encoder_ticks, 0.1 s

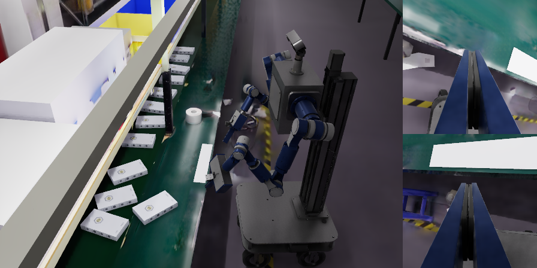R joints -107 115 53 -134 -22 93 18, 380 -33 145, 50 35 -79, 3 -92 -39, 0. L joints -102 -91 95 -131 -20 116 -33, 492 324 139, 39 -33 -86, 17 -89 42, 0. Torso joints 513. Base. Camera 562 1595 1305, -2 -82 -56, -100 3 0
832,3354,2650,525,1792,3103,2253,0,885,1017,3132,560,1824,3367,1672,0,513,0,0,2048

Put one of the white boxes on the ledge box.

832,3354,2650,525,1792,3103,2253,0,885,1017,3132,560,1824,3366,1672,0,513,10,-3,2054
